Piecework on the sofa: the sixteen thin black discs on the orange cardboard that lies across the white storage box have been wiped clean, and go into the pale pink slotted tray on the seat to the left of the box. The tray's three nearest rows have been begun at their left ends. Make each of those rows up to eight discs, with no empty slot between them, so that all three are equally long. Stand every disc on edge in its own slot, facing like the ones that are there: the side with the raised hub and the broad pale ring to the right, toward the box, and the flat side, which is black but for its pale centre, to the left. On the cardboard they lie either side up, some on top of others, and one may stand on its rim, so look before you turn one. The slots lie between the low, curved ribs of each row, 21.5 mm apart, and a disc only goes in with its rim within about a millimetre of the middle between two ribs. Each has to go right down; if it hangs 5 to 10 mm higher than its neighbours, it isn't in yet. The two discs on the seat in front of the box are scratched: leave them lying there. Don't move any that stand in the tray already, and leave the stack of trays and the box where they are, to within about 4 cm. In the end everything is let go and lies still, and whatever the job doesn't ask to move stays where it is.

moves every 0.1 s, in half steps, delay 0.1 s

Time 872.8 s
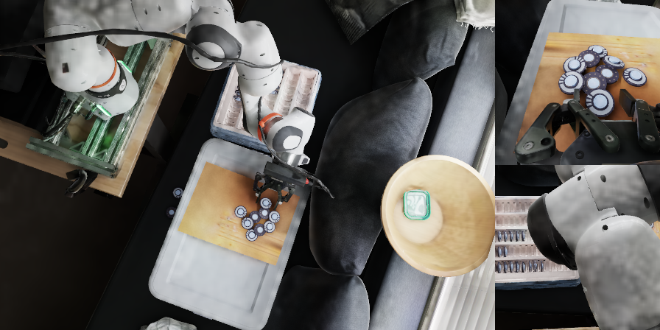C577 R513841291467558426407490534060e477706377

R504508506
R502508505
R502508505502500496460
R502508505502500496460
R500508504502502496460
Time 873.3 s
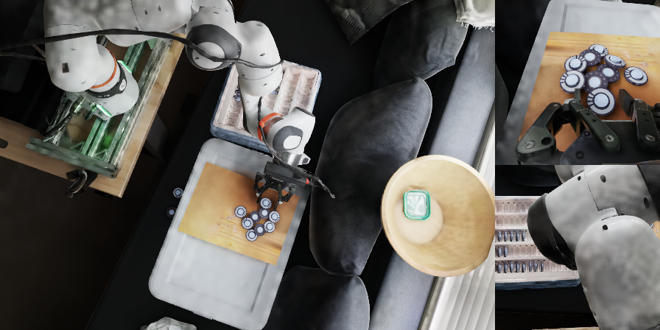C577 R513841291467559426406490534047e477707377

R499506502502502496460
R499504502501500498460
R499504502501500498460
R500504500501500498460
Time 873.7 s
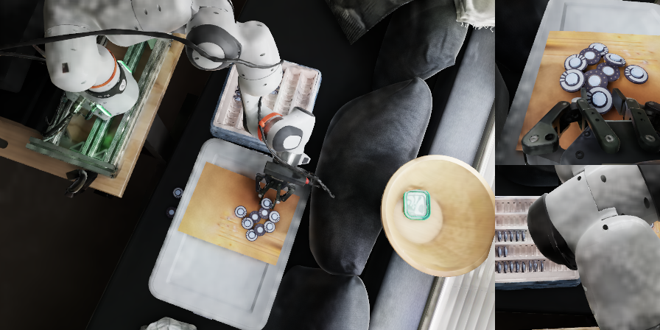C577 R513842291467559426406491534042e477706377

R500504500
R500504500
R500504500
R500504500
R497488501505500498490
R497472501511500496490
R493450505519500493490
R487428509525500490490
R466422519540500486490
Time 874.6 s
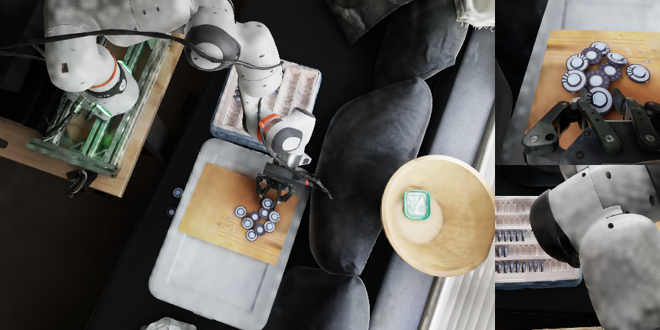C577 R514841291469563428406493535042e477703375

R445424531554500484490
R418444547570500478490
R398460560584502473490
R389470569590502470490
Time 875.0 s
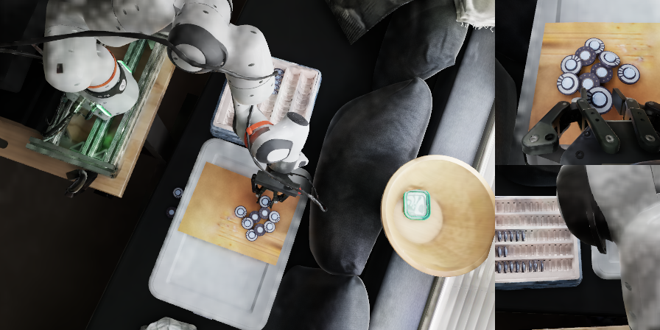C577 R508835294478584451406496534042e470685361

R391472570590502470490
R420466557565498476490
R430468553558496477490
R451472552544494483490
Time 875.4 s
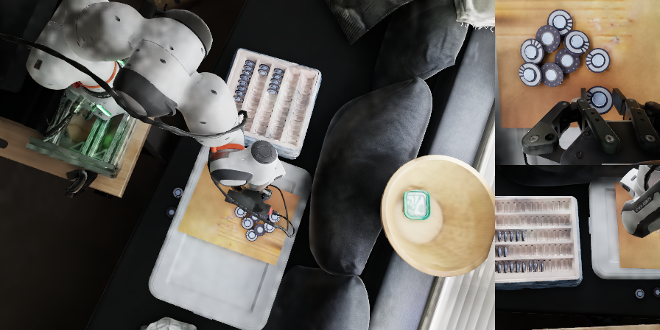C577 R496834298489598484407496536041e457673337

R447482561548494483490
R455484552540494486490
R442488552548496483490
R446488543540494486490
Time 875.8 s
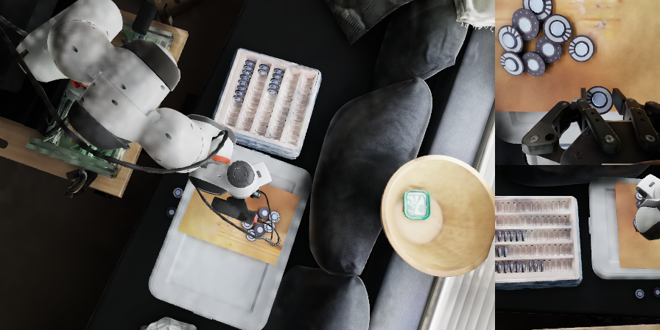C577 R490832304500600509407497537041e437670319

R435490553553494481490
R423496563567494476490
R416500573581496470490
R416502573588498464490
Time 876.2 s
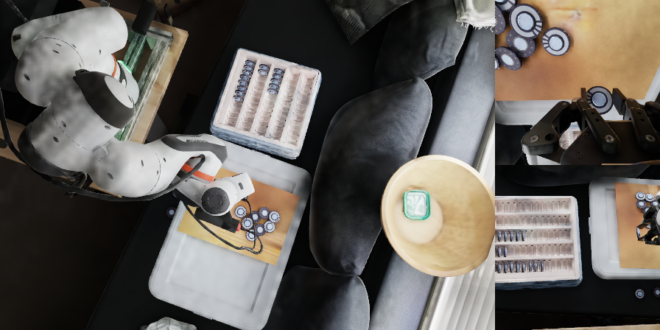C577 R481830307507595531407495537041e417673307

R425504573588498460490
R453516566573498464490
R477524562560498467490
R504534553540494477490
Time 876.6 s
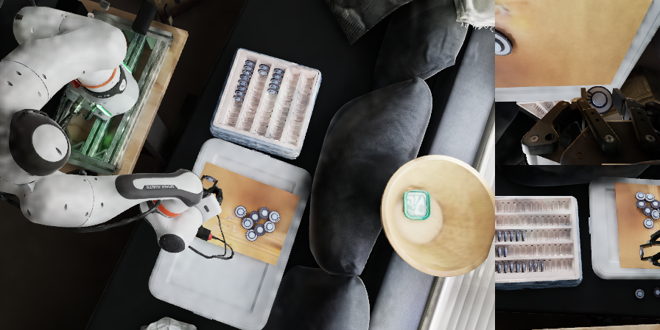C577 R466830313522574564408494539041e388686298

R518538546525492485490
R522534537512490493490
R516526532506488496490
R506516529504486497490
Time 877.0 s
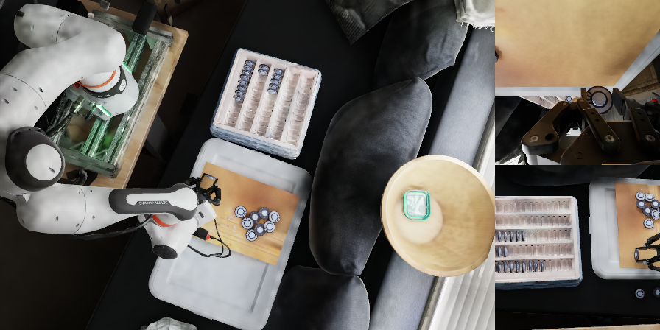C577 R467835315528565571409496540041e381698296

R499510526503486499490
R494506526503488499490
R491506529503488499490
R491506529504488500490
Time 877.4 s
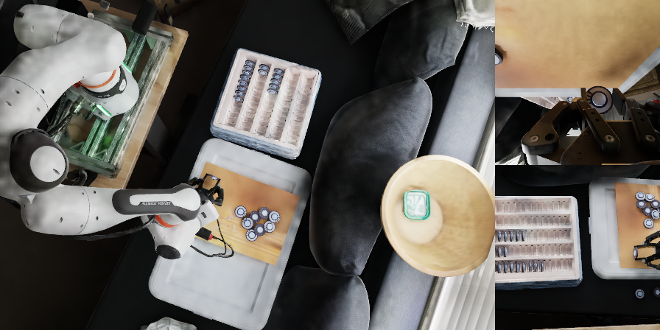C577 R469836315528565571408496540041e383699295

R490506531504488500490
R490506531504488500490
R492506527503490499490
R493504519503492499490
R495500511
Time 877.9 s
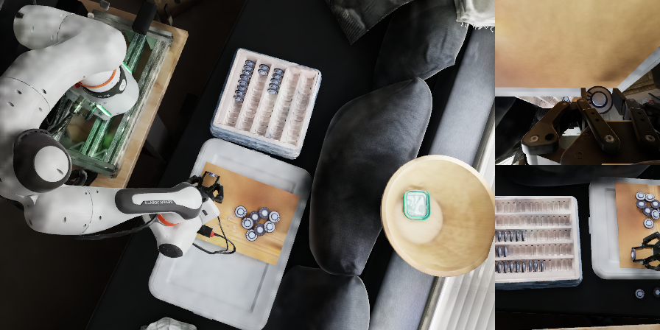C577 R468837318525564572407496536041e384699295

R496498503
R496498498
R497498496
R497498496
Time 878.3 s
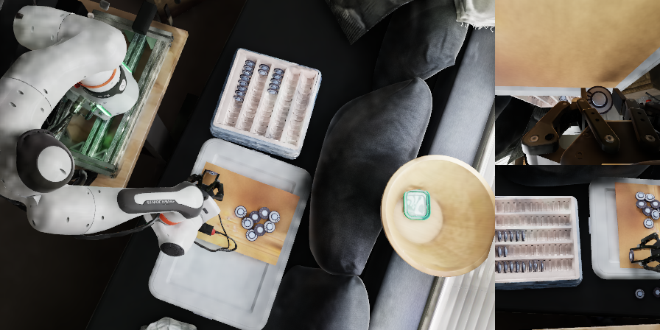C577 R468837319525564573406496535041e385699295

R499498497
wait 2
R501500498
R501504498
R501510498
R503514499
R503518499
R504520500
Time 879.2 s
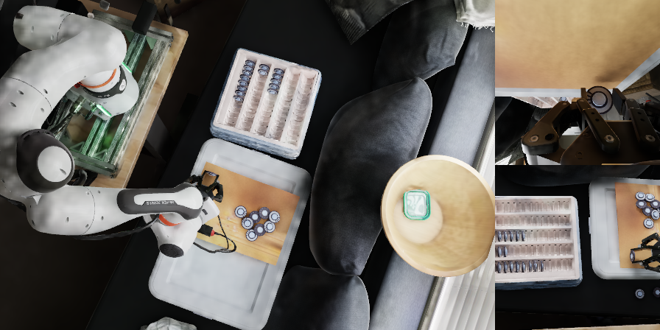C577 R467838318525564573406496535041e385699295

R508518502
R510516503
R509514504
R509514504
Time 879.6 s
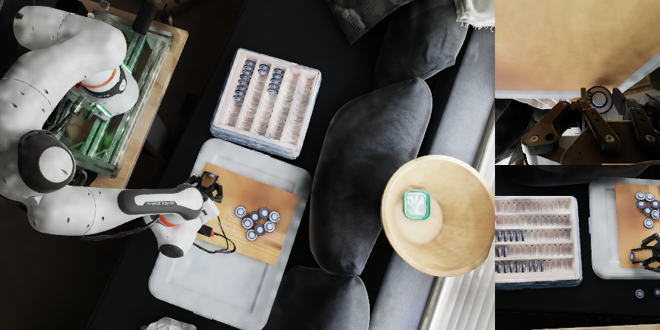C577 R467838318524564573406496535041e385700295

R507512503500500500514
R507512503500500500514
R507510503500500500514
R505508503500500500508
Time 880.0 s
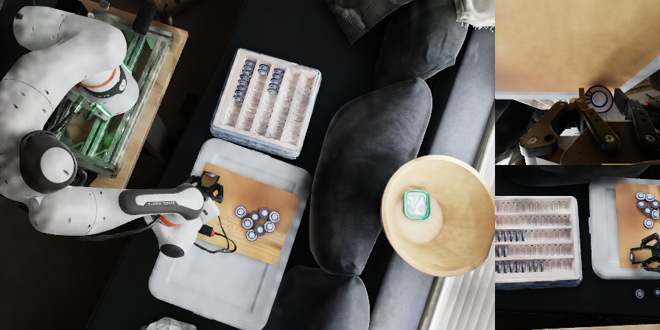C577 R467839318524564573406496535051e386701295

R503506499
R501504498
hold
hold
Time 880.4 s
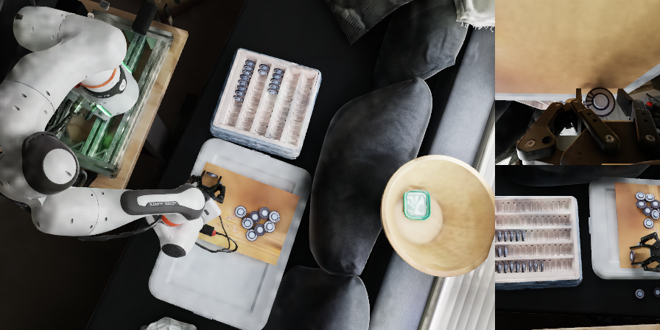C577 R468840319524563573406496535055e386701294

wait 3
R496482498
R495464496
R495438493
R493412492
R489400495497508510500
R485398499497514521500
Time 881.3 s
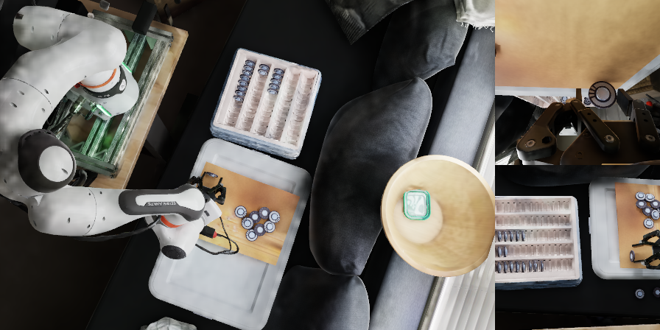C577 R469834316525565572406497535055e386696295

R483418507492526536500
R486438511487536549500
R490462515480546561500
R494478517475552570500
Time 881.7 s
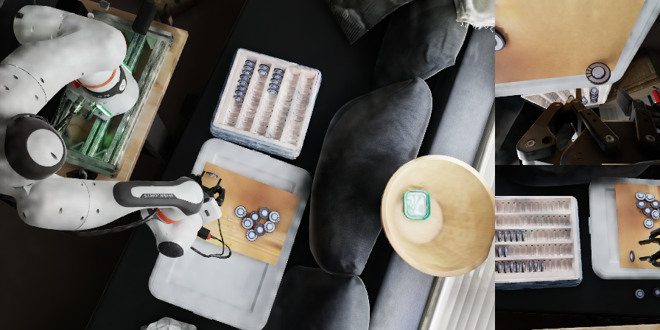C577 R469827315523570567413485546055e388686298

R492486516472556573500
R489486513470558572500
R486482507468562567500
R484480501465564563500
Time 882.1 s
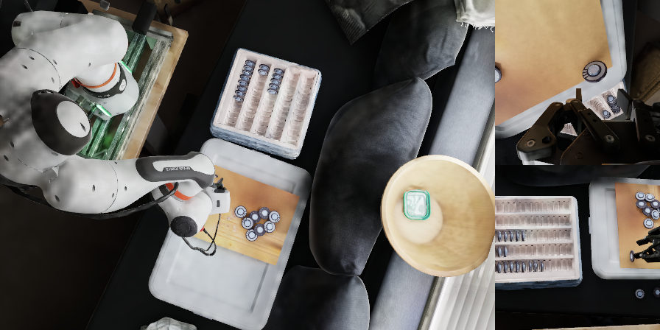C577 R471827318513583554436466569055e404674303

R483480499462566557477
R483480499461568554477
R486478502459570549480
R488478501458572546490
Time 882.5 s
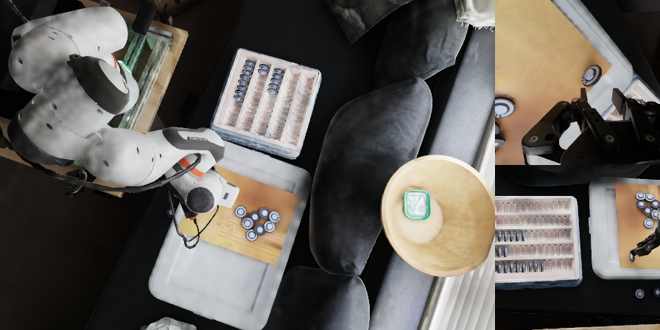C577 R471827318501593536471466589037e423664315

R490478502456574541500
R492478503454574536500
R491484505458568528500
R490492506462562524500
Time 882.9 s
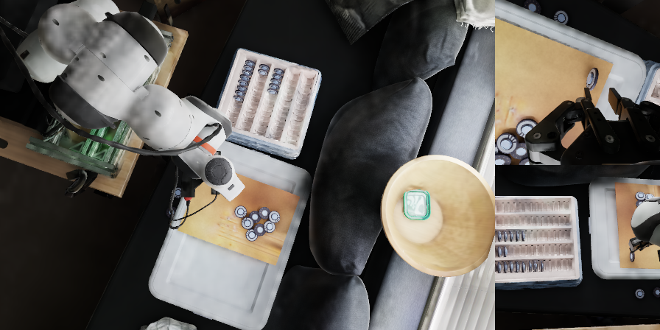C577 R472827318488598514512487598032e441659333

R487504505473548516500
R481516502480534510500
R476528500491522505500
R472538498497512501500
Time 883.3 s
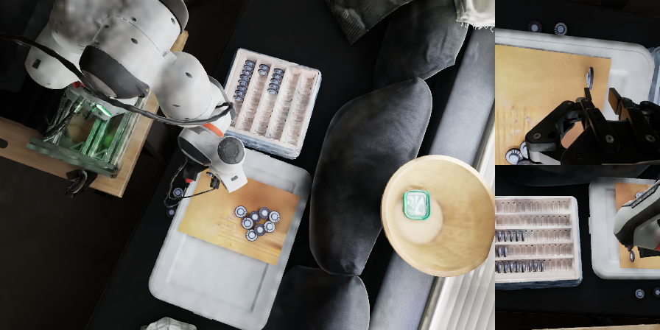C577 R472827319483598505527500596032e449659343

R475540497500510500500
R479536497500508500500
R486528498501508498500
R490522497501508498500
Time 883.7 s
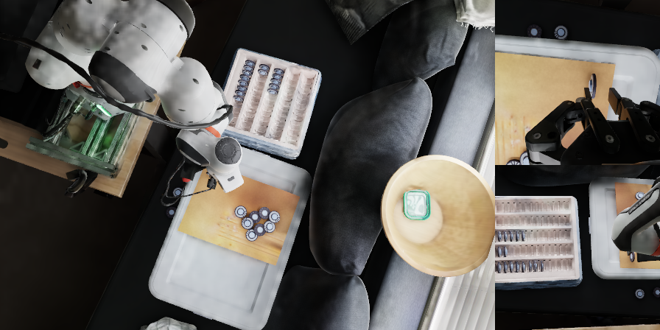C577 R470832319483598505528501596032e452662342

R492516498501508498500
R494510499501508498500
R496508500501508498500
R496506500501508498500
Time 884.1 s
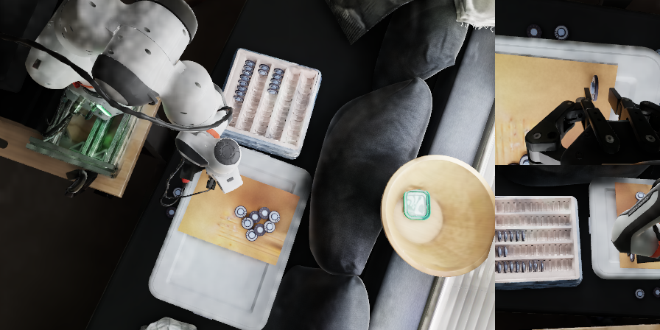C577 R469833319483598504529501596032e453664341

R496506500501508498500
R495506502501506498500
R498506504
R499504506
R500500504
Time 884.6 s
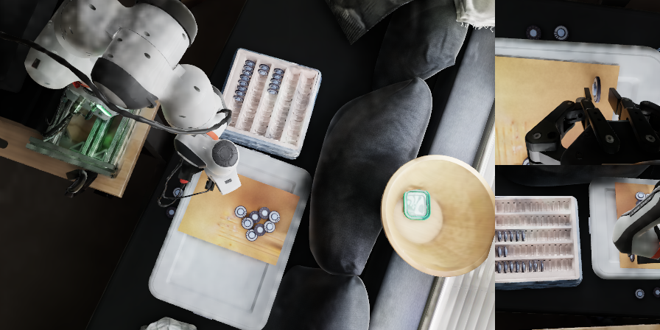C577 R469833318484599505531500595032e452664340

R501498503
hold
hold
hold
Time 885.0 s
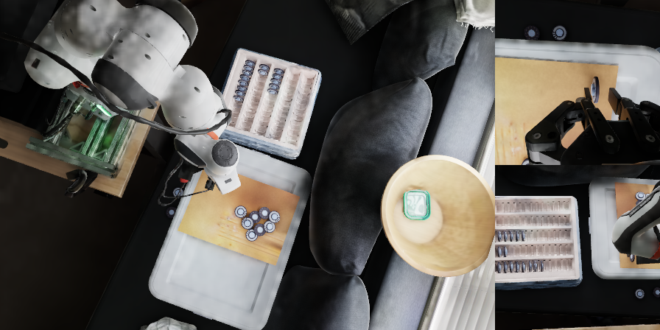C577 R469834319484599505531500595032e452664340

R500498500500500500468
R500498500500500500468
R500498500500500500470
R500498500500500500481
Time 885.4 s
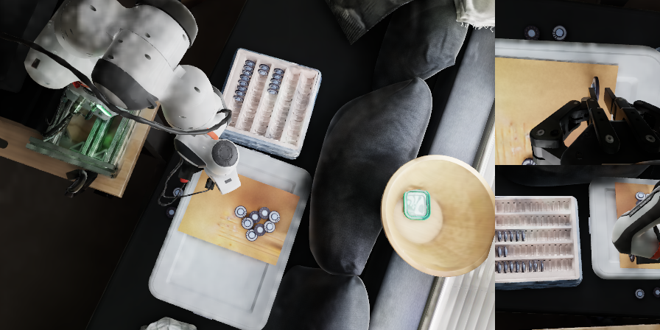C577 R469834319484599505532500595014e452664340

R500498500500500500491
R500498500500500500494
R500498500500500500494
R500498500500500500494
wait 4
R500482500
R500466500
R500440504
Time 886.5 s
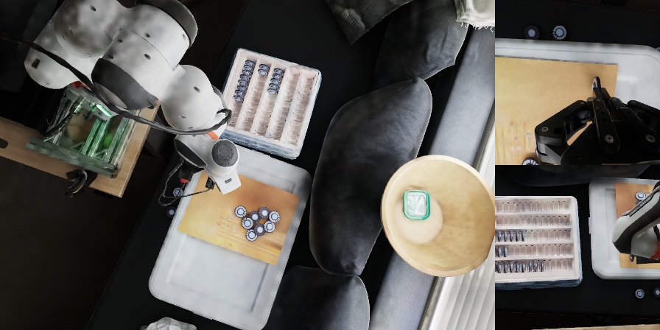C577 R469833318484599505532500595006e452663340

R498420513
R507420541
R516426568500500500494
R535458612499498497494
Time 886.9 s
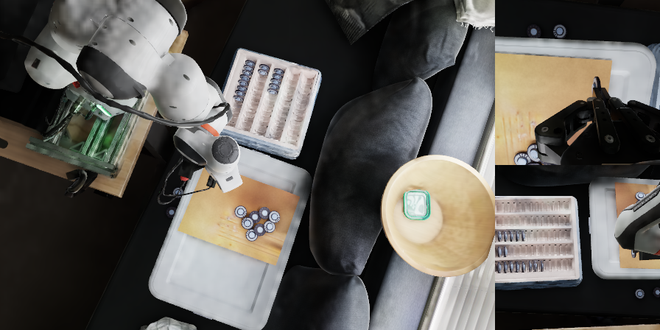C577 R471825319486599505532500595006e448658344

R549486648499498497494
R559510668498498495494
R567524674496498494494
R568534672495500491494
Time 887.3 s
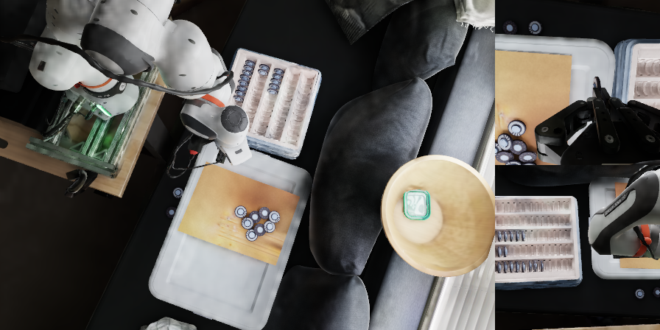C577 R480822340488599505531499595006e449654355

R569540666495500493494
R569546662495500493494
R575548658495500493494
R582550657495500491494
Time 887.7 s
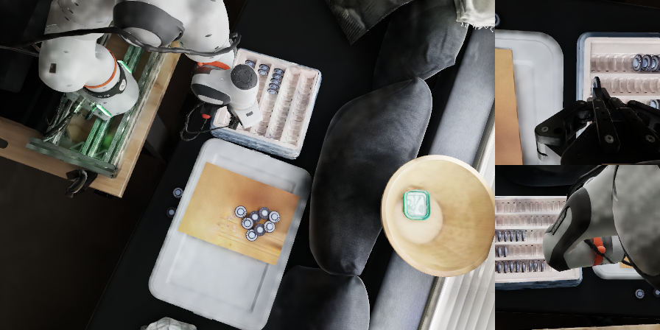C577 R490825367493600503531499595006e456657369

R584552658495500491494
R581556652495500491494
R575560644495500493494
R565564629494500495494
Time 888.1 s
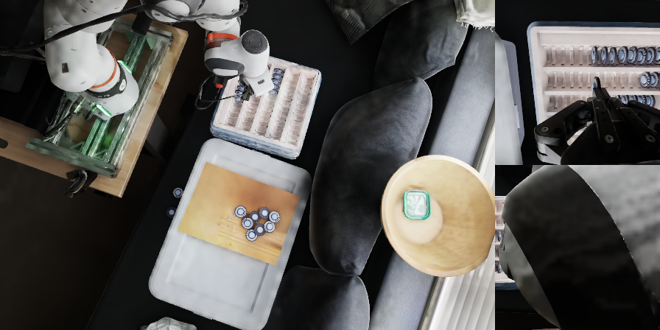C577 R501829392498600502531498595006e460662385

R559568613495500497494
R548572590
R541572573
R530572548495498502494
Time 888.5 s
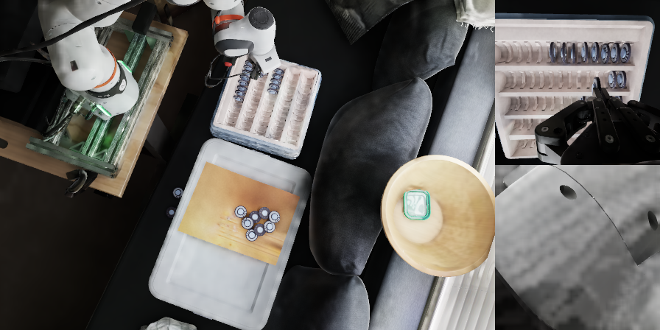C577 R509835412501600502531498595006e462670398

R525570532494498504494
R516564512494498504494
R511556501494500504494
R507544495495500502494
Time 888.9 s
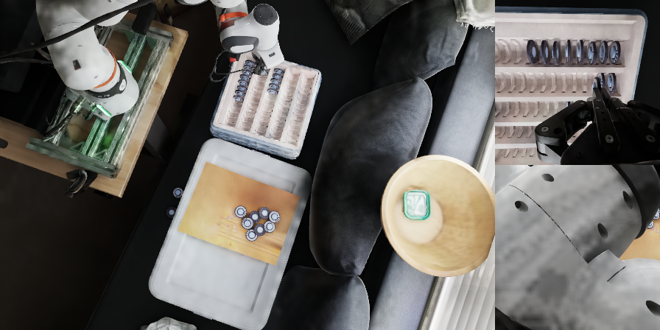C577 R511842418501600502531498595006e465677403

R505532494
R504522495
R504518495
R504516495
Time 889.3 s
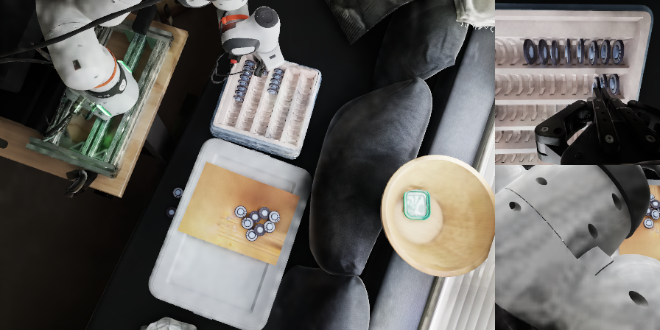C577 R512845417500600502531498595006e466680404

R502516496
R499512497
R498508499
hold
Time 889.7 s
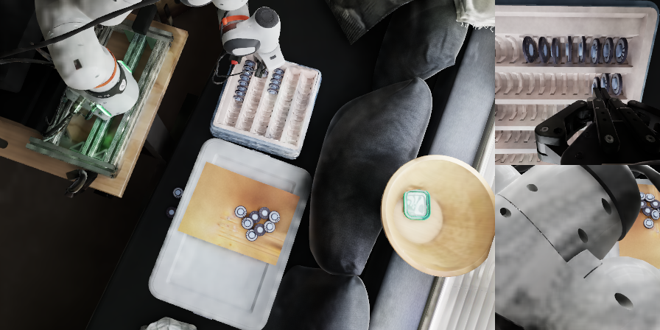C577 R512847417500600500531500595006e466682405

hold
R500496500
R498496499
R498496499
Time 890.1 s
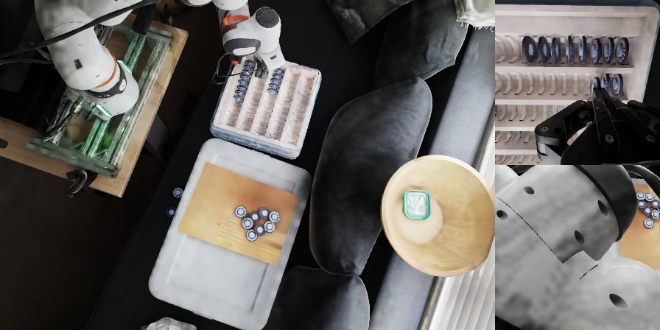C577 R513847417500600500531500595006e466683406

R497496501
R497496501
R497496501
R497496501
R498496499
R498496499
R497496501
R498496499
R498496499
R497496501
R497496501
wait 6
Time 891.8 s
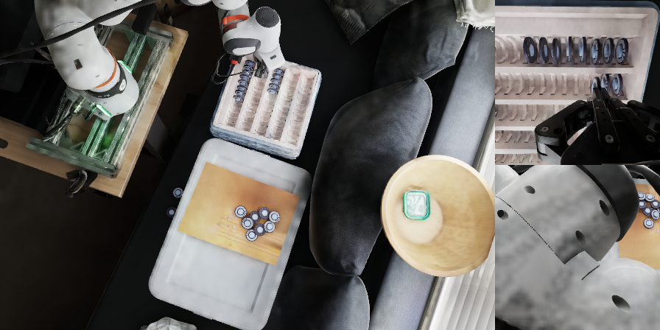C577 R512847417500600500531500595006e466682405

hold
R502506501
R502512501
R502512501
R502512501
R502512501
R502512501
R502512501
R502512501
R504508502
R507506503
R508504502
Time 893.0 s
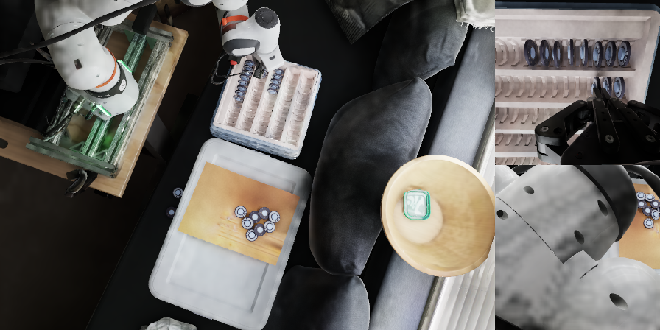C577 R511848417499600499531501595006e466683405

R508502502
R506502501
hold
hold
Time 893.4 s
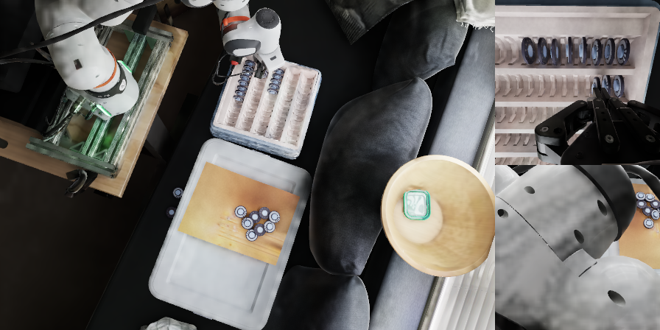C577 R512848417500600500531500595006e466683405

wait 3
R498502499
R498506499
R498508499
R498510499499498502495
R500512500
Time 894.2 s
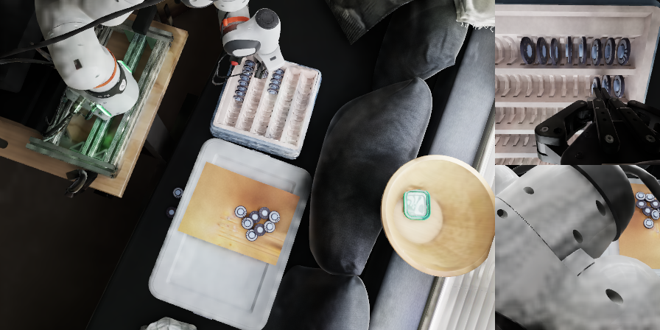C577 R512849417500600500531500595006e466684405

R502512501
R502512501
R502512501
R502514501
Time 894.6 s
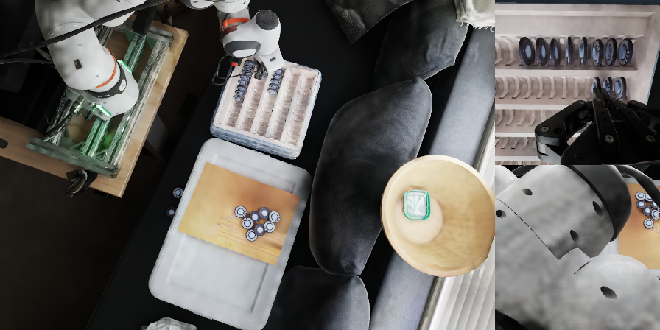C577 R512851417500600500531501595006e467686406

R502514501
R502516501
R502518501
R502514501
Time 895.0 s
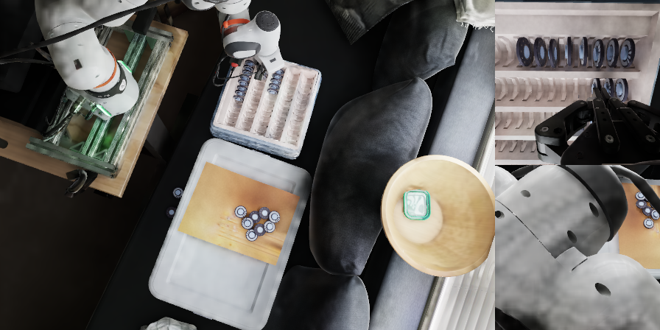C577 R512852417499600499531501595006e467687406

R502510501
R503506499
R502502501
hold
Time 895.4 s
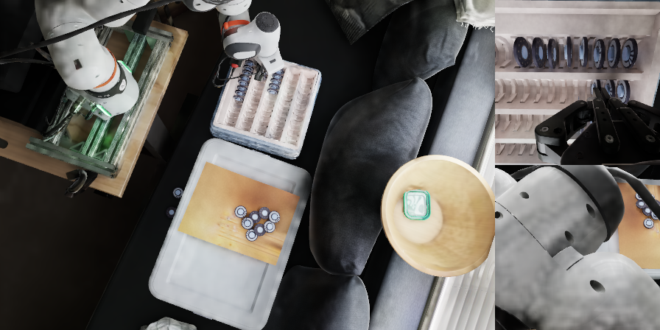C577 R512854417499600499531501595006e468689406

hold
R503500499499498502514
R503500499499498502506
R503500499499498502505
hold
